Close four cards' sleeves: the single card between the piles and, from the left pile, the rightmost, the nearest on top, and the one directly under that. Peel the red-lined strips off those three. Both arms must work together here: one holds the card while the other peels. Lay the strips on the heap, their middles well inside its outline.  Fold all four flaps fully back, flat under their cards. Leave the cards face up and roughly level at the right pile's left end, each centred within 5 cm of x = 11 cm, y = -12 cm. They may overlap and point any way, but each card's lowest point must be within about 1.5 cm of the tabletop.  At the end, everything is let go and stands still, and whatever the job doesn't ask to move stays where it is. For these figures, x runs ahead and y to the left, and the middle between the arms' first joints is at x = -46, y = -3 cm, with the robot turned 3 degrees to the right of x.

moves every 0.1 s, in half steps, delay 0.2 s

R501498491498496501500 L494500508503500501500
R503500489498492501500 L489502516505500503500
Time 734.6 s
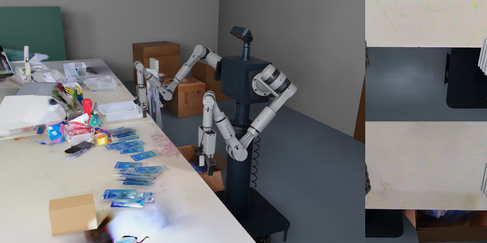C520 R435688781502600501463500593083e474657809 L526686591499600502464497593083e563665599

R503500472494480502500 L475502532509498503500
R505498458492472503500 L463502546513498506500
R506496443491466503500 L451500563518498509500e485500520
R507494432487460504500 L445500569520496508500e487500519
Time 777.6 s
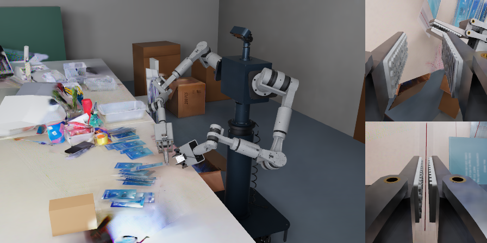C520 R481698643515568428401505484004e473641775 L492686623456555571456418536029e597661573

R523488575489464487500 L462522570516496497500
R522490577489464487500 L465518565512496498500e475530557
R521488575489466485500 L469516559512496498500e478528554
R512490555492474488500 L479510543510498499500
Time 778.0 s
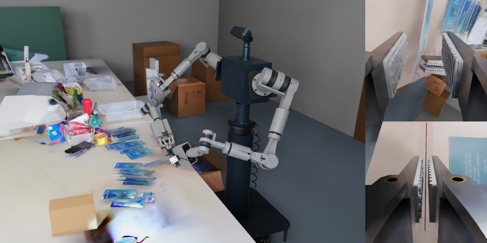C520 R487695660543559432412511454004e471645786 L482692639454548575453415524029e592668583

R509494539495482491500 L484508527506498500500
R504496518497492497500e506508498 L492504513
Re508508497 L499502504
hold
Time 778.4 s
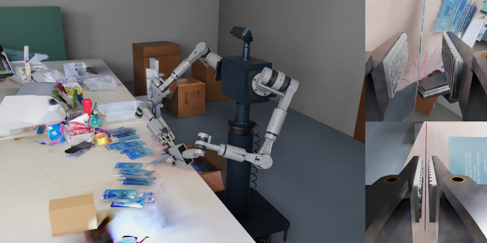C520 R489694670557553437421515441004e471646789 L479694646453543577451415518029e589671589

hold
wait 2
L497504505498502501500
L495510510497502503500
L491514518499502504500
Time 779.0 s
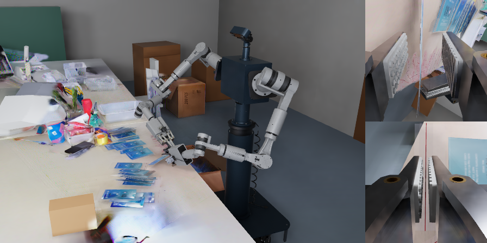C520 R489694669556552436420515442004e471647789 L478694646453544577452414519029e589671590

L491518522499502504500
L489518525
L487516525
L488512521
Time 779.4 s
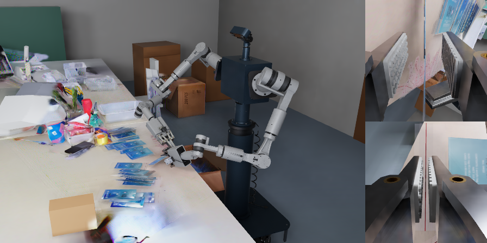C520 R489694669556552436420515442004e471647789 L477697649452543577455413521029e588672592

L491508518
L495504510500502500471
L499502503500502500471
L498500501500500500482
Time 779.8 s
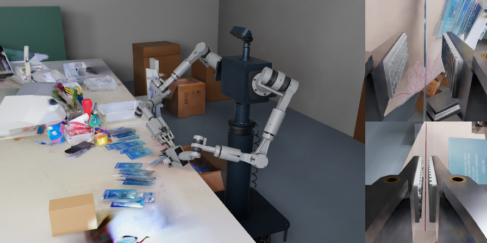C520 R489694669556552436420515442004e471647789 L474700653453543577455413521024e586673595

hold
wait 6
R498494501
R496490499
R490482501
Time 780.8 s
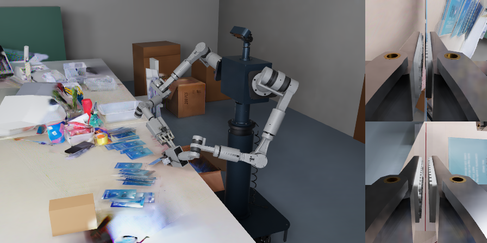C520 R489694669556553436420515442004e471647789 L474700654453543577455413521002e585673595

R487478504
R487478506
R488482508
R487488525503502501500
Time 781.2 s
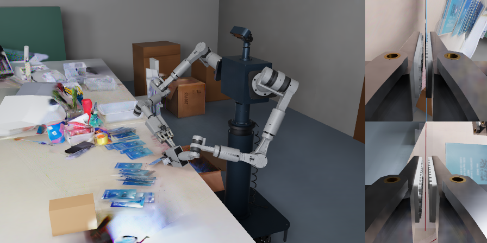C520 R487690670557553437420515441004e470645790 L474700654453543577455413521002e585673595

R486492541506502504500
R482496561508504510500 L496490501493506511499
R479498575511508513500 L492480503486512522499
R482500571513508515500 L487464504474524541499
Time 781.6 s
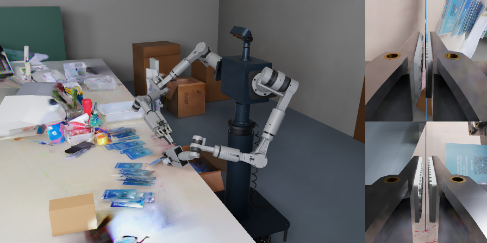C520 R485686676555555437419515443004e467644796 L474700654453543577456413523002e585672595

R483502569513508515500e489492563 L481452506463534559499
R489508554514508516500e493494549 L478446510458538569499
R494516544514510516500 L478448510453542575499
R497526541515510518500 L482460510455540568499
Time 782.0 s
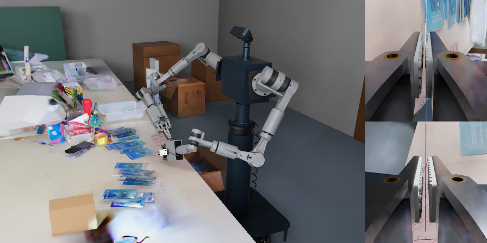C520 R482687691544567440415512449004e463641810 L471691655453544577496412548002e581670593

R498534539517510520500 L487472511459536560499e478492503
R499542534517510520500 L500486513461536560499e492500509
R501542527515510518500 L510496516461536560499
R501540521511506513500 L523502520458538565499
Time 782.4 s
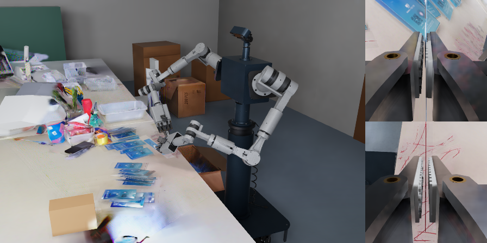C520 R481694700530579446409506458004e461639816 L468684657453546575552446566002e577668591

R502534512509502508500 L534504525457542567499
R502530506 L537506523463538561499
R503524501e513522502 L537506523469532553499
R500520500e514522504 L532508519482518529499e527512510
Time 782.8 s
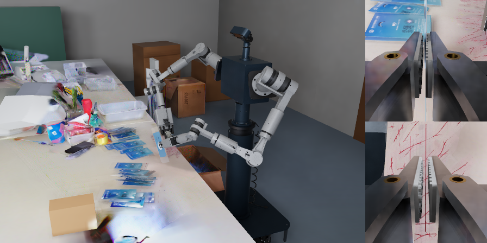C520 R481703703520585452407500462004e462640816 L473683663453545576586508550002e581669591

R502516499 L526510515493508511499e520512515
R500508500499500498518 L518512511
R500502500500500500518 L513516508
R500500500500502500514 L516514511
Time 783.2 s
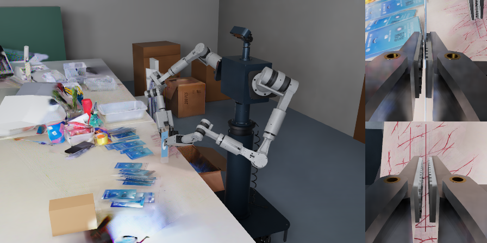C520 R481706704520586452408500462006e463642816 L478685665453545576588525540002e586671591

L521514512
R499488503 L515512508504496494499
R497478505 L506508506507494489499
R497464505 L501504502513488477499
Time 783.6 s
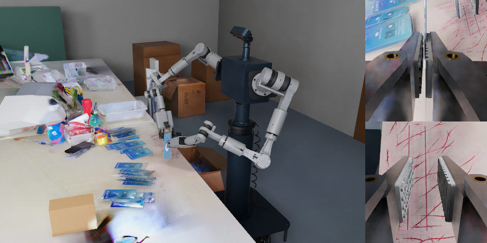C520 R481706704520585452407501463020e463641816 L482688667453545576588523541002e589672593

R496456506 L496502499520480466499
R496458501 L484506491529472454499
R498462501 L476508485535464442499
R497464497496500501500 L471514476540460432499
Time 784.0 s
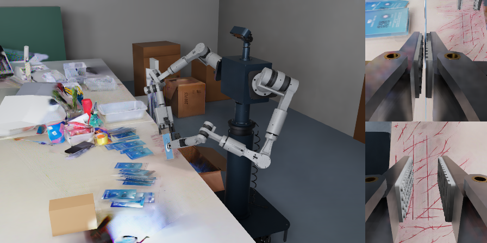C520 R480698705520585452407501463020e461638817 L481689667453545576583493556002e589673595

R496466493494502500500 L470516472545458428499
R497466491495504497500 L477526470547454425499e487506523
R496468489493504498500 L485534469545454428499e496508525
R496468487493504498500 L492540475542460435499
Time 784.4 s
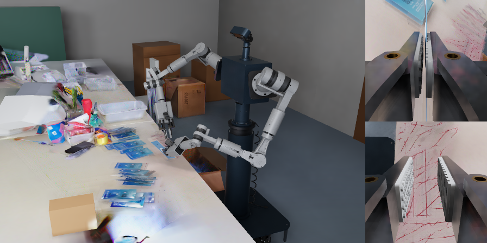C520 R480691704520584450407500463020e460636817 L476692662453546576548441565003e585674598

R498472488492504496500 L497540478535466442499
R498476488492502496500 L501534485526476458499
R497480491495502497500 L506526494516484473499
R497486492496502499500 L508520497511488482499
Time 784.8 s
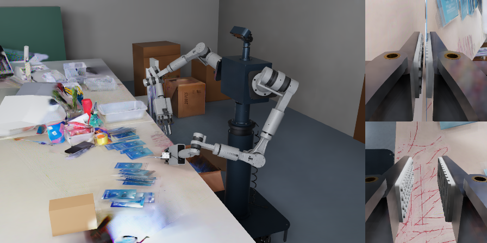C520 R479683701520580444406500466020e459635818 L474701656453545576492412547003e585675602

R499492496 L508516497509492489499
R499496498 L504510499504496494499e507498489
L503504501e503496489
L503502501
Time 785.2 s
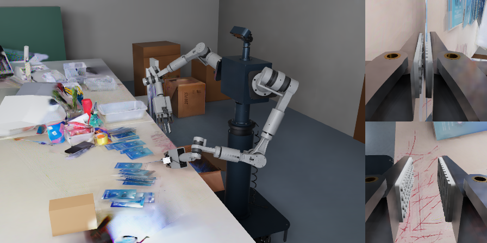C520 R479682700520579442406500466020e459634818 L475704656452544576480410540002e586676603

hold
hold
L494488506
L487472511501500497499
L475466519503498495499
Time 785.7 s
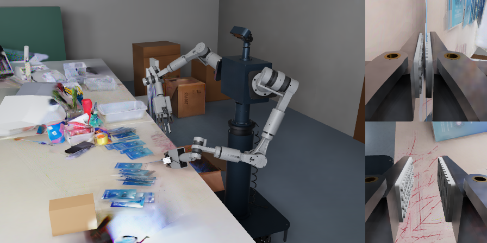C520 R479682700520579442406500467020e459634818 L475704657452544576480410540002e586676602

L466464524503496497499
L458476533503496497499
L453492537505496496499
L439498546505494496499e449486513
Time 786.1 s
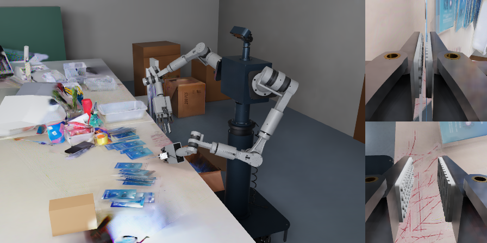C520 R479682700520579442406500467020e459634818 L469698661452545575476411538002e579674603

L431498551504494494499e442480515
L431500553504496494499
L428494556505496496499
L433494552504496494499
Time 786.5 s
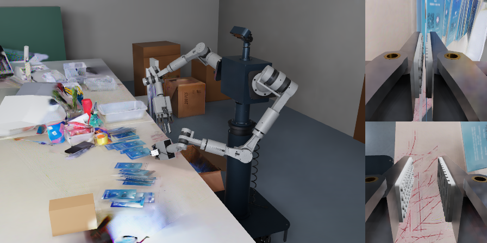C520 R479682700520579442406500467020e459634818 L455698671451544575471410534002e568671608

L437496546504496494499
Re496492508 L453496537e456474508
Re496490508 L468496530e468476498
L483506518
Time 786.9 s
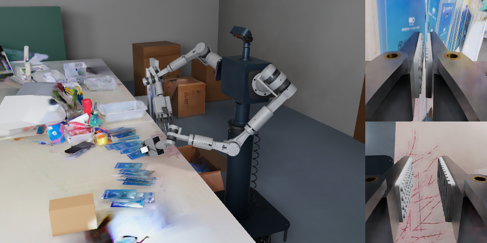C520 R479681700520579442406500467020e459634818 L442698681450543575468410530002e557666614

L491516511
L496518506
L497516505
L499508503502498499517e498496488
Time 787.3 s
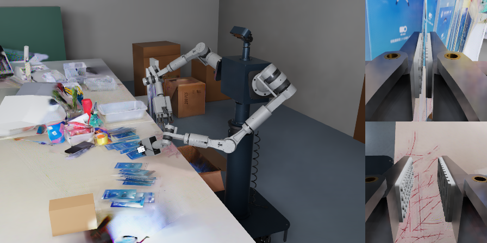C520 R479681700520579442406500467020e458634818 L440700683450544575467411531002e554664614

L498500501502498499517e497494486
L502504499499500498515
L500500500499500498505
hold
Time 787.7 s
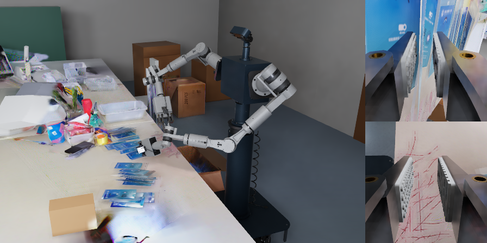C520 R479681700520579442406500467020e458633818 L439701685450543575468410530018e553663614

hold
hold
L499502498497500497500
L499502498494500496500
L501502497489500493500
